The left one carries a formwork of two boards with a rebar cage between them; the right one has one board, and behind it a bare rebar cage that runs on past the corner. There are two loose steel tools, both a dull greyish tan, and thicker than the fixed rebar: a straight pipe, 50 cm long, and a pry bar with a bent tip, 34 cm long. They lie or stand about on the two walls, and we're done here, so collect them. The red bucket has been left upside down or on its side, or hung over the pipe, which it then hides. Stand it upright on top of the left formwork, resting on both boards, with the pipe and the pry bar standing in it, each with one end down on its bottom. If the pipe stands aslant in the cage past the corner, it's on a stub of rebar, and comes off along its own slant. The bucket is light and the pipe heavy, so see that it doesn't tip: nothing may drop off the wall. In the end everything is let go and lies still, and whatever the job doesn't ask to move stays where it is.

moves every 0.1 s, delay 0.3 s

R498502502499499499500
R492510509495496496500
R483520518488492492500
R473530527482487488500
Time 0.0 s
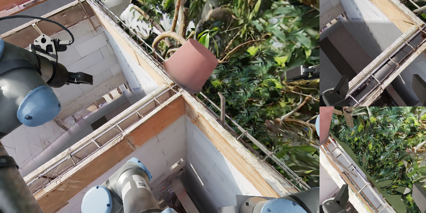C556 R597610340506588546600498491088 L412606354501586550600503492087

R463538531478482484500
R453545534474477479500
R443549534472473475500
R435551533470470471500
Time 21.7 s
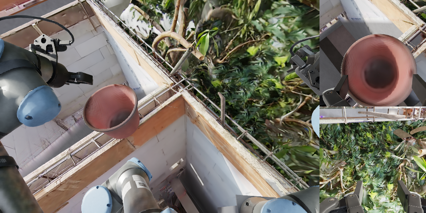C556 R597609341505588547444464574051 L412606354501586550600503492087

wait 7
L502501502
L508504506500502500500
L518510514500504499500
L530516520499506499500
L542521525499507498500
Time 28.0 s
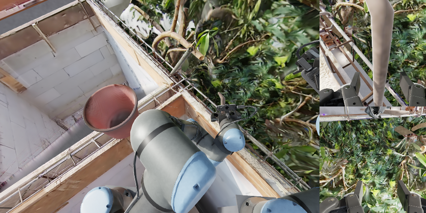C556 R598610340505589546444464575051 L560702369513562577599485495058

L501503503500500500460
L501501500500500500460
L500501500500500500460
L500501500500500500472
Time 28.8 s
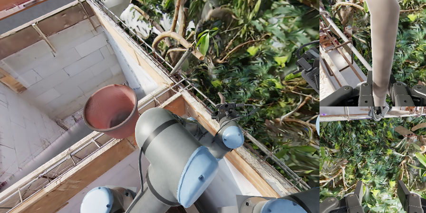C556 R598610340505589546444464575051 L560704372513562578599485495022

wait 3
L502499498501500501490
L503497496502500502490
L503492497
L501488500
L499480503
L498473504
L496459506
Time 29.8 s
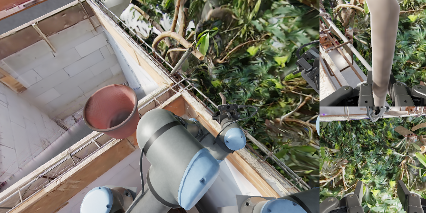C556 R598610340505589546444464575051 L561703371512561578599487495022

L494448507
L492439509499500499490
L492439509
L492439510
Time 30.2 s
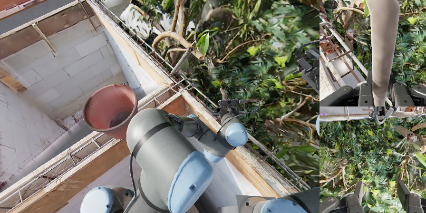C556 R598610340505589546444464575051 L560690372512561578599487495022

L494439510
L493438510500500499490
L493438509
L495459506
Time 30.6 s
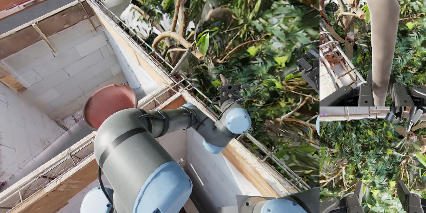C556 R598610340505589546444464575051 L557669376513562578599487495022

L499481503
L501498501
L500498501
L500497500
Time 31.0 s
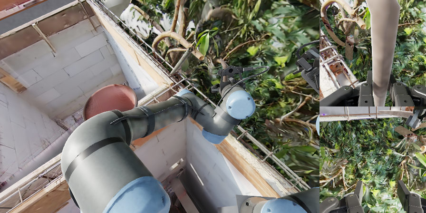C556 R598610340505589546444464575051 L555654378513562577599486495022

L500498500
L500498500
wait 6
L494496506499499499490
L475484521497494496490
L446469541495487493490
L416454555494481490490
L392445559493476487490
L374439553492473485490
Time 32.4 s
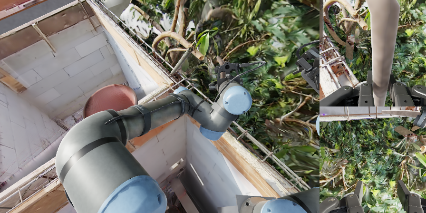C556 R598610340505589546444464575051 L547649384511563577598481502022

L366440539492471484490
L366441523494471484490
L377447508496473484490
L394456497497476485490
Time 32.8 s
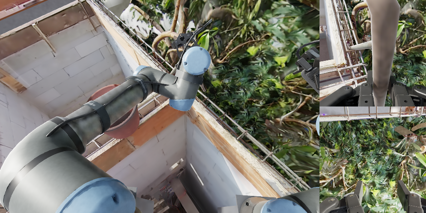C556 R598610340505589546444464575051 L503628402498569572588466535022

L420469490498482488490
L451482490498488493490
L479494494499495497490
L496500499
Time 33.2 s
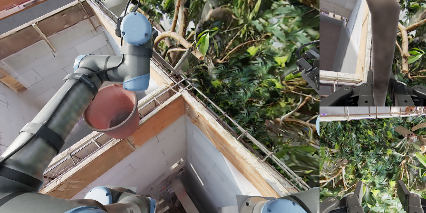C556 R598610340505589546444464575051 L463610401489572568565453560022

hold
hold
hold
hold
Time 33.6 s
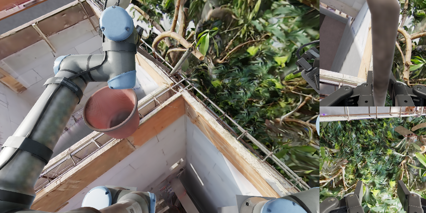C556 R598610340505589546444464575051 L458608399488573567561452563022

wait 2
L491502500499498500490
L466505498496492499490
L431510493493483497490
L400514483490474495490
L382518469489468494490
L374520453488463493490
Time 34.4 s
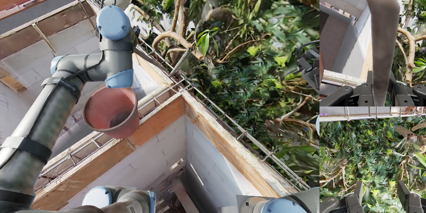C556 R598610340505589546444464575051 L447610398484576563554454570022

L378521439488461491490
L390521429488461490490
L409519425489464490490
L430516429491469491490
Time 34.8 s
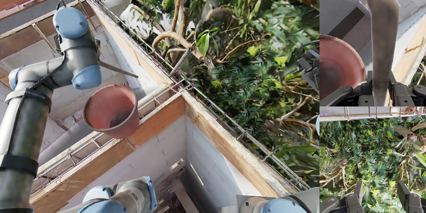C556 R598610340505589546444464575051 L404617382468586540514462592022

L451512442494475493490
L472509462496484495490
L489505483498493498490
L498502495
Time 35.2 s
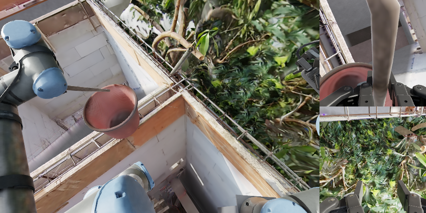C556 R598610340505589546444464575051 L376622356467593516472474592022

hold
hold
hold
L501507503
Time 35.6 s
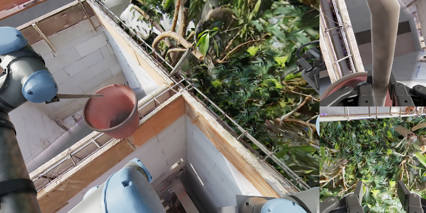C556 R598610340505589546444464575051 L374624351468594513465476591022

L504526512
L510552523
L518576528
L527589526
L533592519
L535585511
